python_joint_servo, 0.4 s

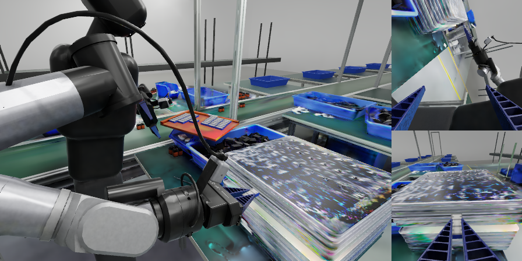R joints 65 -36 -20 -128 -15 -24 -58, 232 -436 224, 99 -3 -12, -3 -100 0, 17. L joints -11 76 -35 -142 123 28 95, 173 -1 256, 1 -96 -26, -35 -25 90, 103. Camera -85 -690 556, 50 77 -40, 84 -54 0
right.servo_j([1.140, -0.628, -0.353, -2.240, -0.257, -0.411, -1.005])
right.gripper.move(0.017)
left.servo_j([-0.200, 1.323, -0.603, -2.483, 2.154, 0.494, 1.658])
left.gripper.move(0.103)

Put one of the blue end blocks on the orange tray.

right.servo_j([1.179, -0.769, -0.302, -2.197, -0.190, -0.603, -0.979])
right.gripper.move(0.002)
